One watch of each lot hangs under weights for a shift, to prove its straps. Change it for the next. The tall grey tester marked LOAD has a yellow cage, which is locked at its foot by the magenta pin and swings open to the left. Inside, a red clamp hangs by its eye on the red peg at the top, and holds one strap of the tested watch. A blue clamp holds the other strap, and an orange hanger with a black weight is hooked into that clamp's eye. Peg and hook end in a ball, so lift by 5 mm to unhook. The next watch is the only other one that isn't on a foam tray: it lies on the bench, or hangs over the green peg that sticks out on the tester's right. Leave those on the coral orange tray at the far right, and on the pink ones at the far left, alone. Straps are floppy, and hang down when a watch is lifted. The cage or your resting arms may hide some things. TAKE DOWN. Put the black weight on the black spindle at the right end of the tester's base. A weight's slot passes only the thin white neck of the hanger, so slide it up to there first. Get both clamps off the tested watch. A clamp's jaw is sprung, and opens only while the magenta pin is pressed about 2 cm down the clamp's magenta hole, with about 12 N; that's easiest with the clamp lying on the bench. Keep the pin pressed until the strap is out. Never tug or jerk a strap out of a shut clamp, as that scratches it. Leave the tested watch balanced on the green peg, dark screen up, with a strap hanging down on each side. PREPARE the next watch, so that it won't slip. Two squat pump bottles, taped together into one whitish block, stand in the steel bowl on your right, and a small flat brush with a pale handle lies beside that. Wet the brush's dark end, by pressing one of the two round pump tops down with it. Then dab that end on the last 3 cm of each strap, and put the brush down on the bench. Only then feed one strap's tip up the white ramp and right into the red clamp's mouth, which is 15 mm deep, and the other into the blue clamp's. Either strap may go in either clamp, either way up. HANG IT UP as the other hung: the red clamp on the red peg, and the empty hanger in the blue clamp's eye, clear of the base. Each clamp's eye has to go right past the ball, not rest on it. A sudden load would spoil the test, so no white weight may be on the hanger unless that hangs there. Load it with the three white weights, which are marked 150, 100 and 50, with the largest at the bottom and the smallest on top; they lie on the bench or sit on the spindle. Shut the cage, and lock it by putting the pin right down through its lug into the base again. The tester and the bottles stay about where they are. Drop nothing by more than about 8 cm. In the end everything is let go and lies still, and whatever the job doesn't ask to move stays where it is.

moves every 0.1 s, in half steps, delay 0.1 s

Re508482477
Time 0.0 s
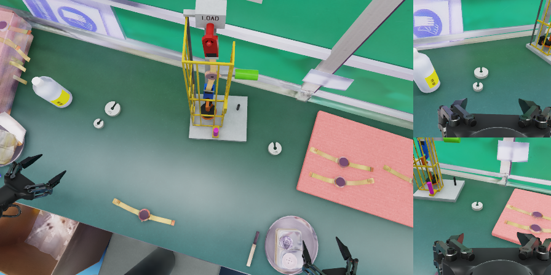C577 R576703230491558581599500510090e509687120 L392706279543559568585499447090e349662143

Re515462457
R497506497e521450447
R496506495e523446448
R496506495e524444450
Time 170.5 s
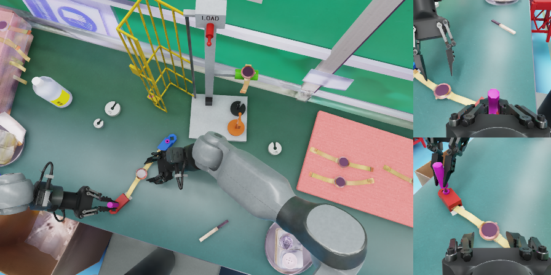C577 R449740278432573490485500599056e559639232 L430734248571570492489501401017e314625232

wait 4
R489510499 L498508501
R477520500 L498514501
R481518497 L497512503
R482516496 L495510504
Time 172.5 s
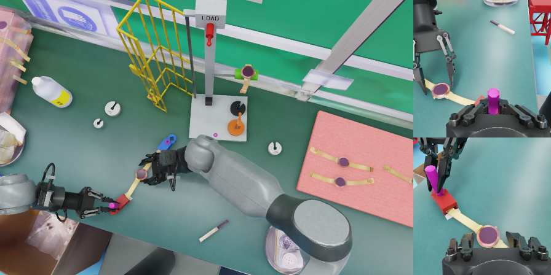C577 R443745277432573490486500599056e556643234 L430737247573567492488501401017e315626234

L482524503500496506490
L482524501500498506490
L482524501498498507490
L482524503498498507490
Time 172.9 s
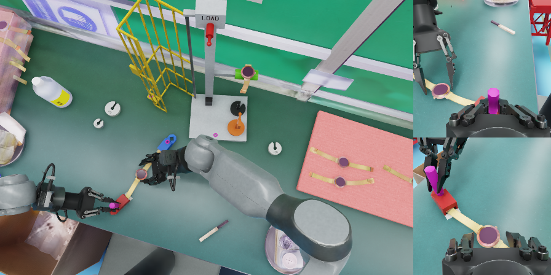C577 R443745277432573490485500599056e556643234 L430737247574567492488501401017e315627234

L482524503500498506490
L482522501500498506490
L482522501500498506490
R500500500500500500460 L482520503500498506490
R500500500500500500460 L482518503500498506490
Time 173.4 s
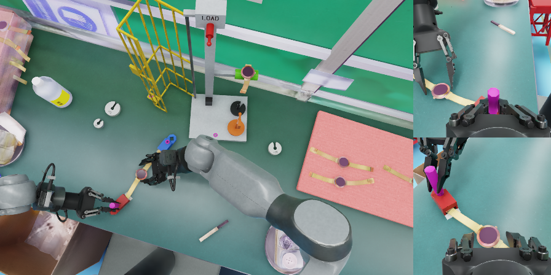C577 R443745277432573490485500599050e556643233 L430737247574567492488501401017e315627234

R506494498500508500460 L482518501500498506490
R509486495500514500464 L482520501500498506490
R514488492501520502464 L482520503500498506490
R514492492501520502464 L482518503500498506490
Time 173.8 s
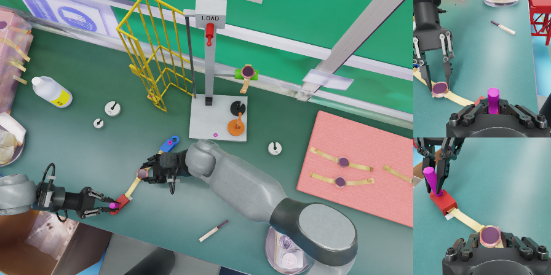C577 R444745277432573495492500600037e558643231 L430737247574567492488501401017e315627234

R512494492499518502490 L482518501500498506490
R505494496499508502490 L482520501500498506490
R505494496501508502490 L482520503500498506490
R508494498501512502490 L482518503500498506490
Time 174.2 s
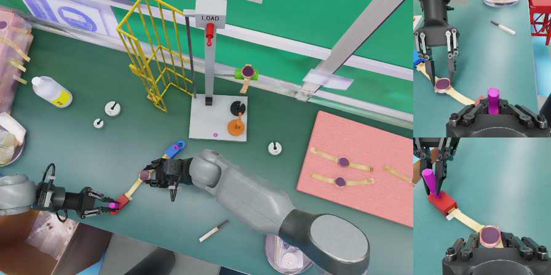C577 R446744276431573501502500600037e563643226 L430737247574567492488501401017e315627234

R509496494501514502490 L482518501500498506490
R509496495501514502490 L482520501500498506490
R505494496501508502490 L482520503498498507490
R502494499 L482518503498498507490
